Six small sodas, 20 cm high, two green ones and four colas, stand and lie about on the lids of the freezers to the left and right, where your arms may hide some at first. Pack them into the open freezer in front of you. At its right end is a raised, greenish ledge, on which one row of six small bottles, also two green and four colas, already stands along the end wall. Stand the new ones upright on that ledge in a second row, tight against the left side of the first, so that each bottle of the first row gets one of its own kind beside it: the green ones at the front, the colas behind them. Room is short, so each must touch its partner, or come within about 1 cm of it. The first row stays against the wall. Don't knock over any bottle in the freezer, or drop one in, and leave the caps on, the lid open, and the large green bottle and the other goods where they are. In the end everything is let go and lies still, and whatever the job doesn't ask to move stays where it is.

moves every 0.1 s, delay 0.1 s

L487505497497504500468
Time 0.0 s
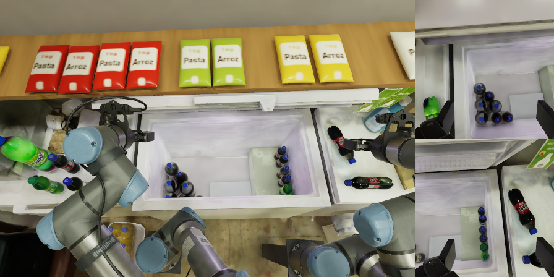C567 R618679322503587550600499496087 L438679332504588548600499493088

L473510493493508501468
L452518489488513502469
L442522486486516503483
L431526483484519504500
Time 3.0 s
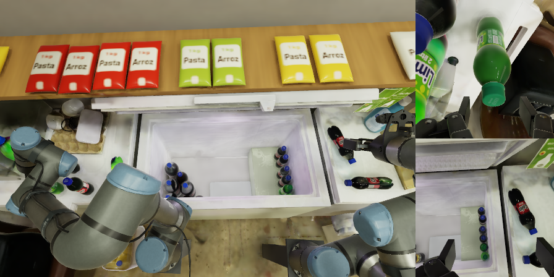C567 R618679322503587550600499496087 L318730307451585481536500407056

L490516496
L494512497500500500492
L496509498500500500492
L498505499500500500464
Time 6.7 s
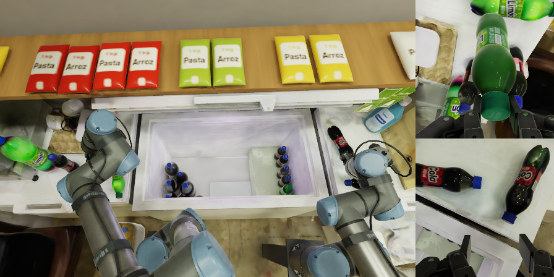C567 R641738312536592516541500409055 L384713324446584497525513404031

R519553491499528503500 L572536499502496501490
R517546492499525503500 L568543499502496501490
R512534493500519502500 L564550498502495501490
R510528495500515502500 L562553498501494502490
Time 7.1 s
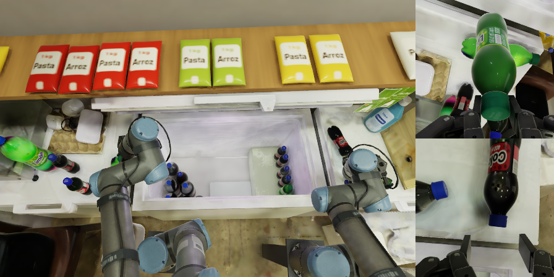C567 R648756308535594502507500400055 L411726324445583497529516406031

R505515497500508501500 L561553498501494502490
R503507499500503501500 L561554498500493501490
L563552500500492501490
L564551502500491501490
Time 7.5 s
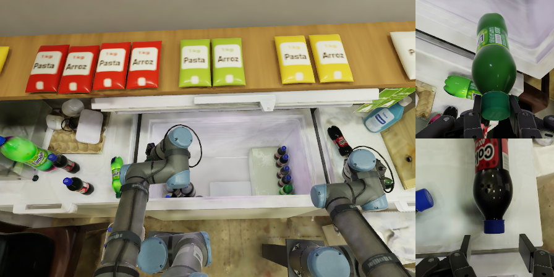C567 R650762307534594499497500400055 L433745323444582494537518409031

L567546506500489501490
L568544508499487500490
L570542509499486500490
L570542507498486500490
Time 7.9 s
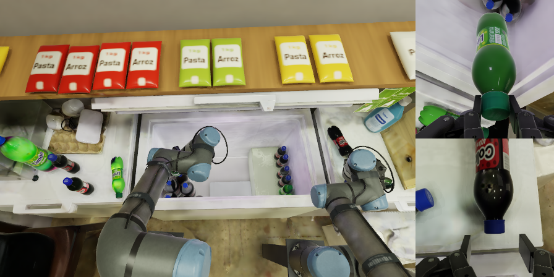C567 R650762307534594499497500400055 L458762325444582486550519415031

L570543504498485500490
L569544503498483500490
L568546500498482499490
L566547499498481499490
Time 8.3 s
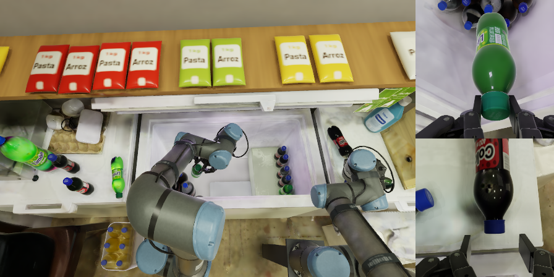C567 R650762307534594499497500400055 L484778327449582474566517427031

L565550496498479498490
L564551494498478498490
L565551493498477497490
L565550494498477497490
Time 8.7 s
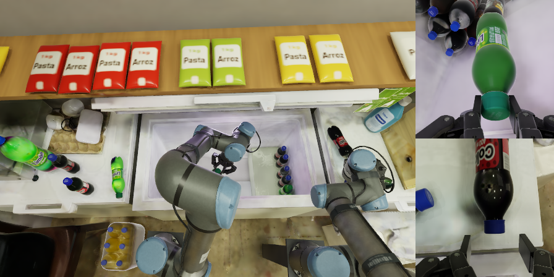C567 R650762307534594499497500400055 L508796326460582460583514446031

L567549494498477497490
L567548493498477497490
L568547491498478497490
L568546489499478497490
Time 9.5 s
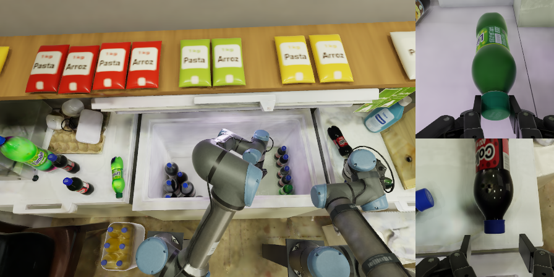C567 R650762307534594499497500400055 L557830319495583445600506499031

L564547480499482497490
L563546480500482498490
L555541482500484498490
L549536483500486498490
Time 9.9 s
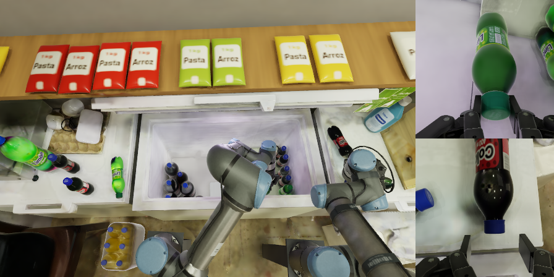C567 R650762307534594499497500400055 L581847312510584446598502522031

L537528487500490498490
L530523489500492499490
L515513494500495500490
L506506497
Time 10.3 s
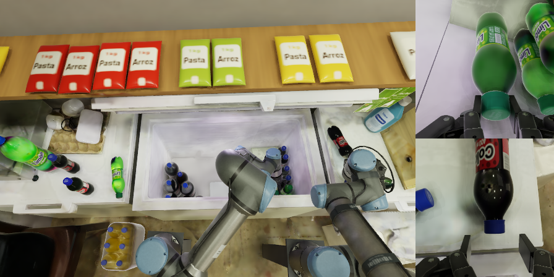C567 R650762307534594499497500400055 L594856308519584449594500534031

hold
hold
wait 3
R502506499 L503503497
R505512499 L507505495
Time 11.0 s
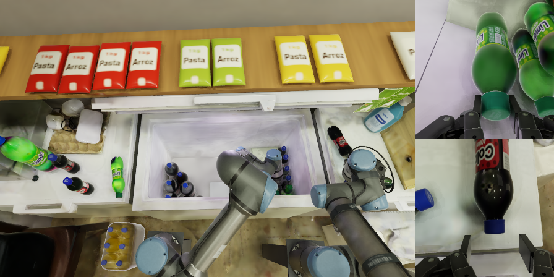C567 R650762308534594499497500400055 L595857308519584449593500536031

R508519499500499500500 L513507493
R509521499500498500500 L516507493
R509520499 L516508493
R507518499 L515508493501500500490
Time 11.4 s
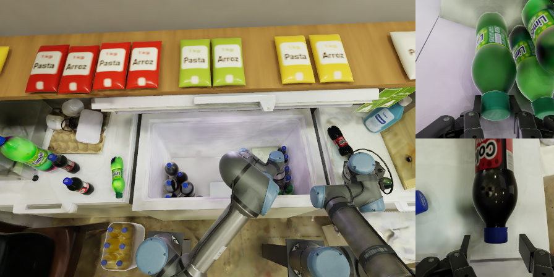C567 R652768307534594500499501400055 L599859305519584448593500536031

R505513499499500499492 L510507495
R503510499499500499492 L507505497
R502505500500500500464 L502503499500500500516
R501504500500500500471 L502502500500500500516
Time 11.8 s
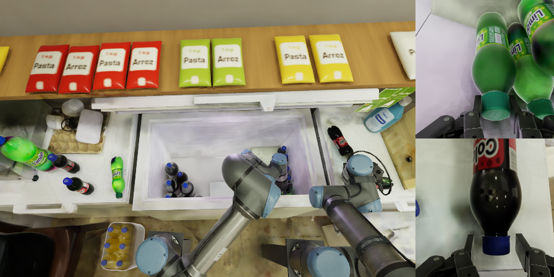C567 R654772307535594500499500400048 L603862304519584449593500536031

R501502500500500500473 L501501500500500500516
R500501500499500500487 L501501500500500500508
R500490500500500500489 L500496500
R500479499500500500489 L499491500
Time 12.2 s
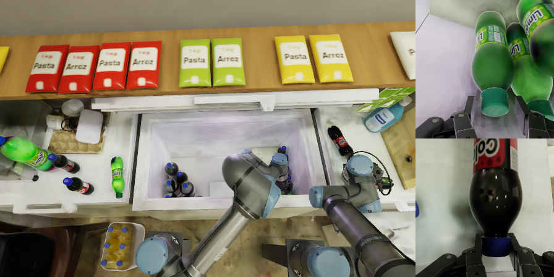C567 R654773307534594500499500400030 L603862304519584449593500536047

R501461500500500500489 L499478502
R502450501 L499469504
R502443501500500511490 L500468505
R501443501501500521490 L499473504
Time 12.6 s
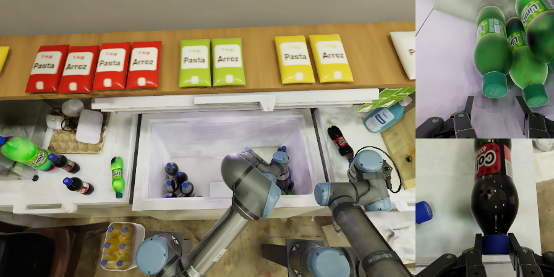C567 R655759307533594499499499400030 L603854304519584449593500536047

R502450501501500531490 L500484503
R501458501500500533490 L500493502
R502467500500500534490
R501471500500500534490
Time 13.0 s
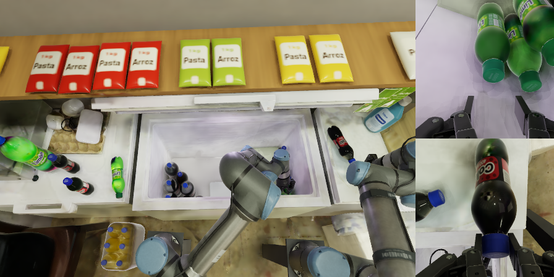C567 R655741307496600500499500400030 L602849305519584449593500536047

R502472500500500529490
R502471501500500524490
R501472501500500512490
R501474500500500505490
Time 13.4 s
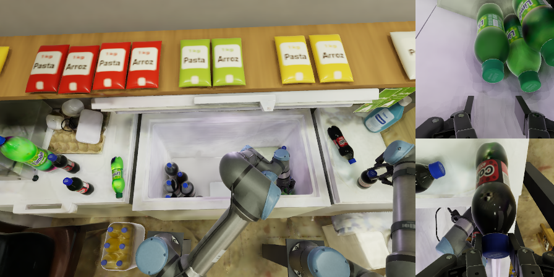C567 R656730307462593500499500400030 L602849305519584449593500536047

R500484500
R501492500
R500499501
hold
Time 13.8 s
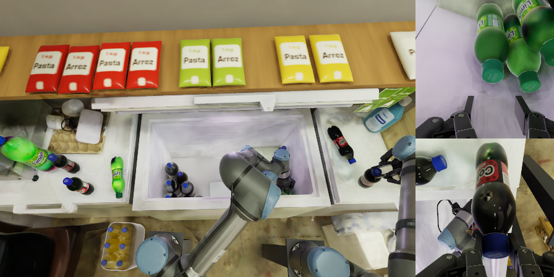C567 R656725307460592500499500400030 L602849305519584449593500536047

R490498506500506501490 L488493504501501500510
R481497510500511501490 L476487507502501501510
R466496517500519502490 L458478512504502501509
R460496521500523502490 L450473514505502500500
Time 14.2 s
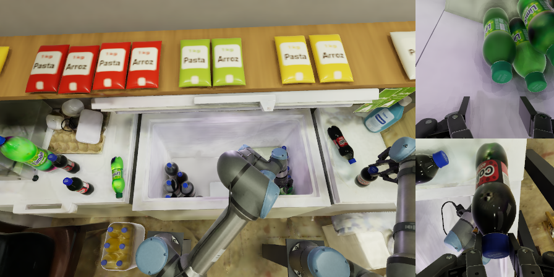C567 R651725309460591504490500401030 L597846306518585450594500535056

R452498526501528503490 L439467515506502500500
R451501527501530502490 L435465514506502500500
R450507527501531502490 L432464511506502501500
R451512527501531503490 L432464508506502500500
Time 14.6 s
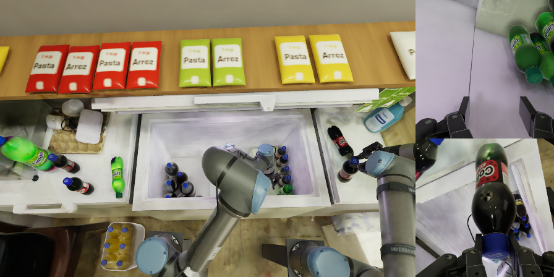C567 R634725319461590519456500410030 L574835311516588456595499532056

R454520528501531503490 L432463505506502500500
R456524528502531502490 L431463504507502500500
R460530528502530502490 L431464502507501500500
R462533528502530502490 L431464501507501500500
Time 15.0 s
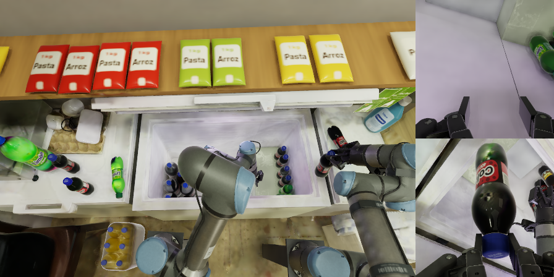C567 R618732329469589535425499434030 L549822313515591462595497529056

R467540528502531502490 L431464499506501500500
R470545528502531501490 L431464499506502501500
R477551528503531501490 L431464498506501500500
R480553529503530500490 L431464498507501500500
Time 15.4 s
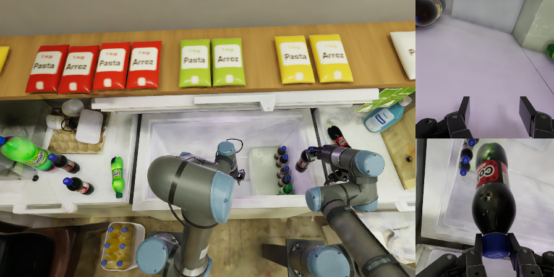C567 R606747339484587547405499468030 L523809313514594469596495528056

R485558529503531500490 L431464496507501500500
R487559529503531500490 L431465496507501501500
R490562529503531500490 L431465494506501500500
R490562528502530499490 L431466493506500500500
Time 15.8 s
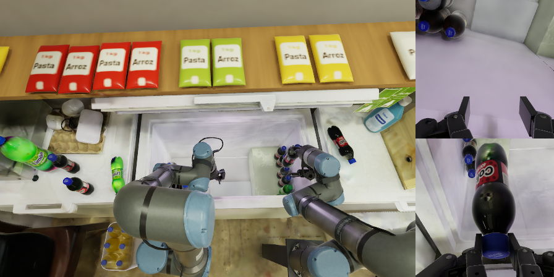C567 R600768350504585553400499508030 L498796312513596477596493526056

R491564529502530499490 L431466490506500500500
R491564528503531499490 L431467489507500500500
R492565528503531498490 L430467487507501500500
R492565527503531498490 L430468487507501500500
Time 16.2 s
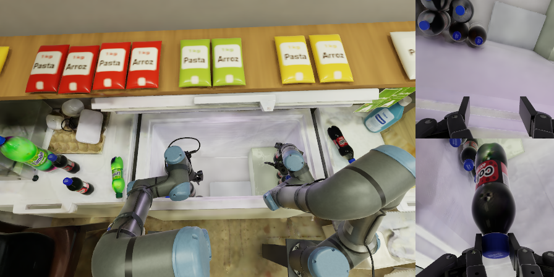C567 R597791361525583550411500545030 L472783309514598485596490525056

R494567526502530498490 L430469486507500501500
R494568524502530498490 L431470485507500500500
R495569521501529497490 L431472483508499500500
R496570518501528497490 L430473483508500500500
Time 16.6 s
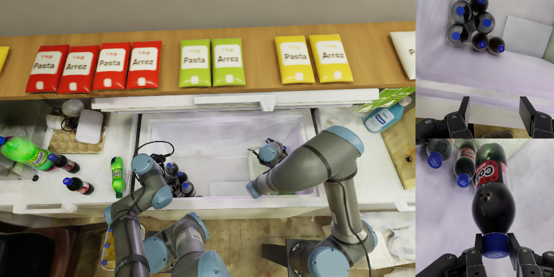C567 R595816370545581538435500576030 L446772304513599494597488523056

R498570512501525497490 L429476483509499501500
R499570507502522497490 L428478483510500501500
R502562500502517497490 L428483484510499500500
R503555496501513498490 L428488486510499500500
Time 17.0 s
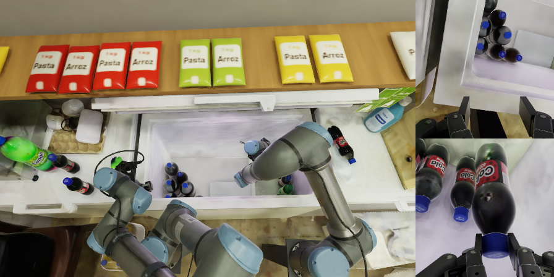C567 R594841375557578524461500592030 L420763298513599506596486522056

R504542493500509498490 L436498490509499500500
R503534494500507499490 L444505493509500500500
R503518496500504499490 L458509497507500500500
R501507498 L467510498505500500500
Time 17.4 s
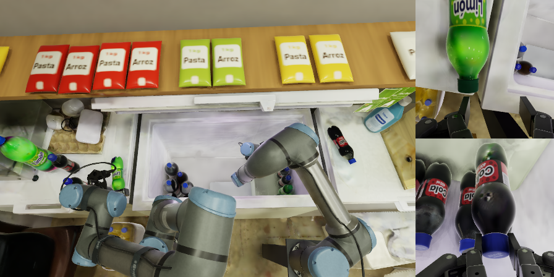C567 R595856373561577518472500596030 L397763295513598517596484521056

L483506500
L493503500
hold
hold
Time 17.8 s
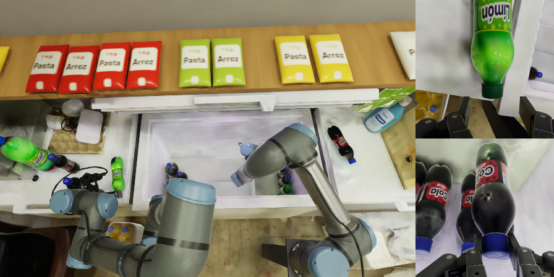C567 R595857373561577517473500596030 L391765294513597520596483521056

hold
R504502498 L501506502
R508504496 L501513503
R513507494 L502520504500501499500
R515508493499500499490 L502522504
R515509493 L503520504
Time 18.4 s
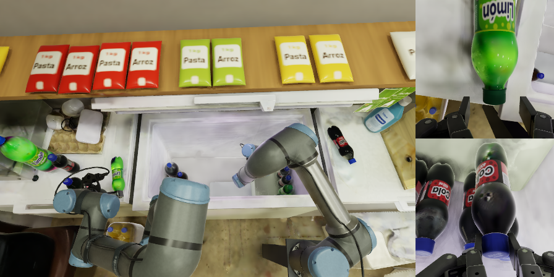C567 R598858371561577517473500596030 L391769295513597520596483520056

R514509494 L503518503
R510508495 L503513503500500500492
R507506497 L502510502500500500492
R503503498500500500516 L501505501500500500464
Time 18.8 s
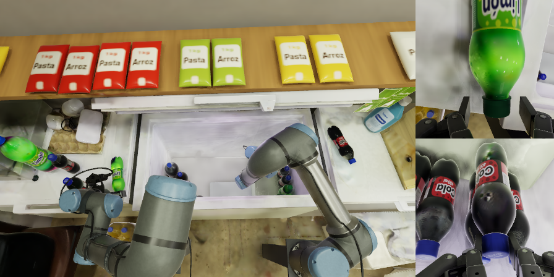C567 R602861369562577516473501596030 L392775296513597520596483520052

R502502499500500500516 L501503500500500500471
R501501500500500500516 L501501500500500500473
R500501500500500500509 L501501500500500500486
R500496500 L499490500500500500489
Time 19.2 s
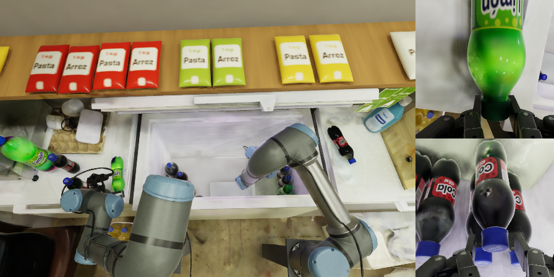C567 R602861369562577516473501596046 L392776297513597520596483520031

R499491499 L497480500500500500489
R497479499 L493462500500500500489
R495471500 L491453500
R494469500 L490442500497501501490
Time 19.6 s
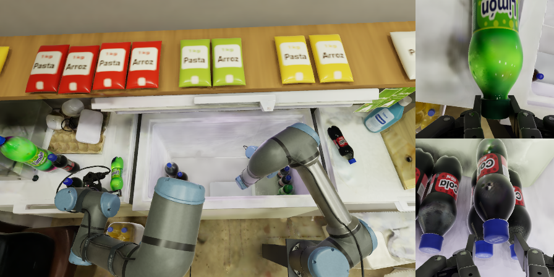C567 R602858368562577516473502596046 L391770297514597520596482520031

R495474500 L490439500494501501490
R497485500 L493445501483503499490
R498493500 L495455501473504497490
L499467503467505497490
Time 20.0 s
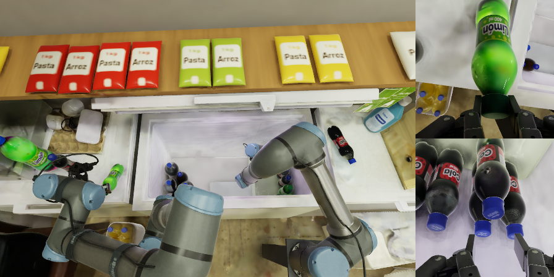C567 R601849368562577516473501596046 L387747297514599507597485520031

L501472502467504498490
L506473503473503501490
L508471503478502504490
L510473503488501507490
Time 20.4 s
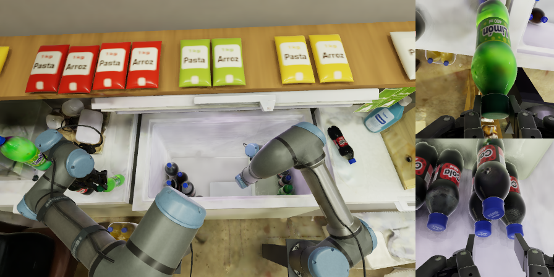C567 R601849368562577516473501596046 L388736298515594468598491520031

L509476503494500507490
L506486501499500504490
L502493500
L499499499
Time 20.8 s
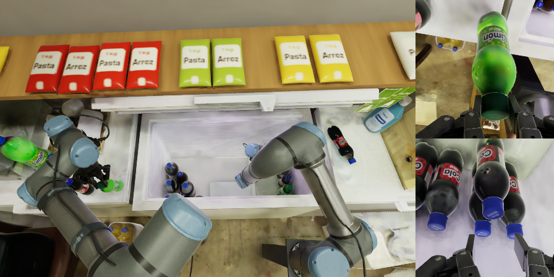C567 R601849368562577516473501596046 L391729298508592461598500520031

hold
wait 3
R500491503498495503510 L510500501500498500490
R500482505496490506510 L521501501501496500490
R499470506493483509510 L537504501501494499490
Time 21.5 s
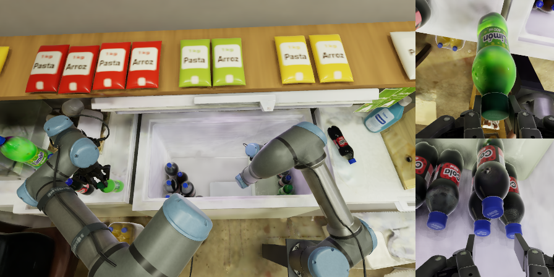C567 R600847369560578517470502595050 L393728298509592461598500521031

R498466504492479510500 L544507501501493499490
R498463500491474510500 L551512502500491498490
R498463497492471509500 L554515502500490499490
R498464493492469508500 L555519503501490498490
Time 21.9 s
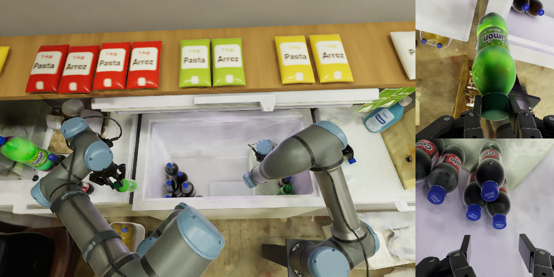C567 R600835369544587523444506583055 L409731299514592463595498531031

R498465492492469507500 L554520504501491499490
R499468490491469506500 L552523507501492499490
R499469489491469505500 L551525508500492499490
R499469488491469504500 L550528510500493499490
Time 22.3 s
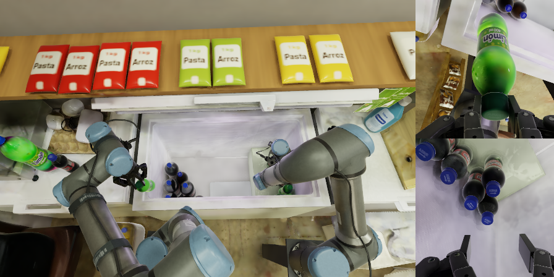C567 R599822366526593527416508553055 L428739300519592465591497541031

R499469487492469503500 L549529511500493499490
R500470486492469502500 L548530512500494499490
R502471486491468501500 L547531511500494499490
R503472486491468500500 L546532510499496499490
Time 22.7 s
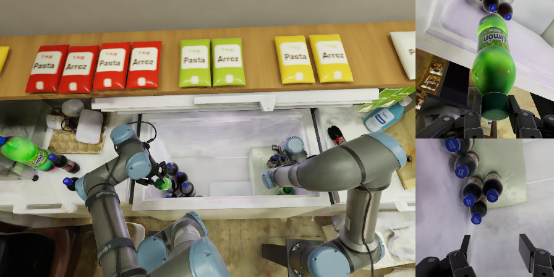C567 R599811361512596524401508515055 L446749305523592468587496549031

R505472486491468500500 L547533510499496499490
R506473486492469499500 L547533510499497499490
R508473486492469498500 L547533509499497499490
R509474486492469497500 L546533508498498499490
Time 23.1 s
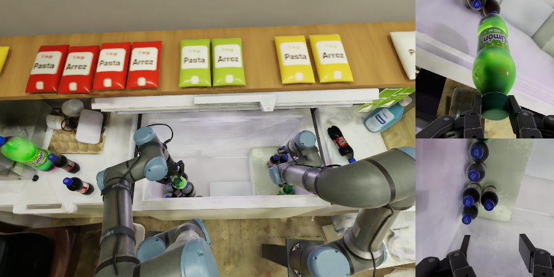C567 R600801356504599516404508474055 L463761308525591468585495553031

R511474486492468496500 L546533507
R513475487493468496500 L546534507498499499490
R515476487493468495500 L547534506
R518477487494469494500 L547534506498499499490
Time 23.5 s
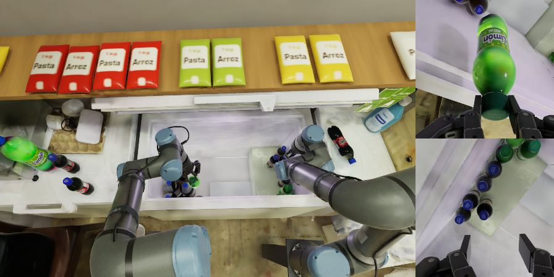C567 R604792350504600507423508437055 L480773311526591467584496554031

R520478487494468493500 L547533505498499499490
R523480487495468493500 L546534505497499499490
R525481487495468493500 L546534506
R527481488496469492500 L546534505498499499490
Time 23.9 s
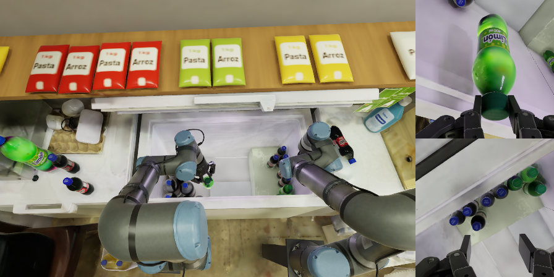C567 R612784345511599502455507411055 L497785313528589465583496555030

R528482487497469491500 L546533505
R529482488498469491500 L546533504498499499490
R529482488498468491500 L546534505
R529482489499468491500 L546534504497499499490
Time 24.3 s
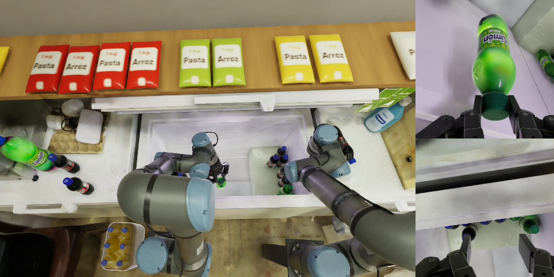C567 R622777341520598505494506400055 L513797316529589463583496556030

R529483488500468491500 L546534504
R529483489502469491500 L546534504
R529483489502469491500 L546534504498500499490
R529483489504468491500 L546534504
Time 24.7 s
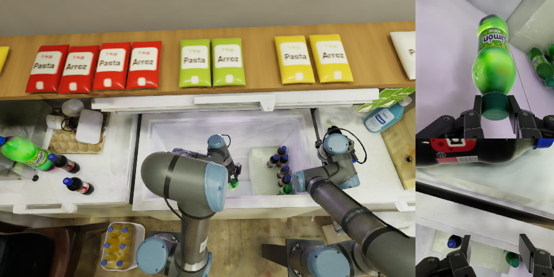C567 R632771336527595515535505406055 L530809317530587462582497557030

R529484489504468491500 L546534503497500499490
R529485490505468492500 L546534503
R529485490506469492500 L546535503498499500490
R528487490507468493500 L546535503498499500490
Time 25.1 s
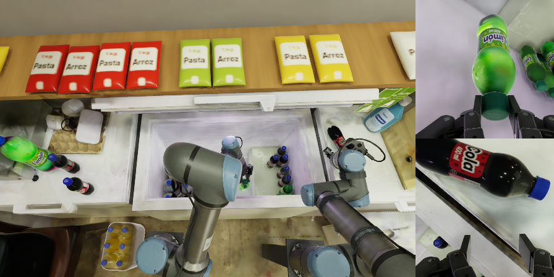C567 R643765332528591532570504429055 L547822319530586459582498557030

R527488490508468493500 L546535503
R527491492509469494500 L546534504498500499490
R526494492509469495500 L546534503498500499490
R525499493510469496500 L546534503497500499490
